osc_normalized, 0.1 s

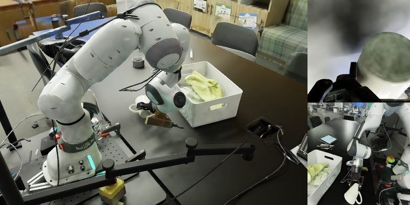R 406 208 61, -4 78 -62, -87 28 41, 68. Camera -144 -734 879, 44 69 -58, 84 -54 0

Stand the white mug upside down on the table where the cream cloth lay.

[-0.006, 0.040, 0.035, -0.030, 0.137, -0.092, 0.39]
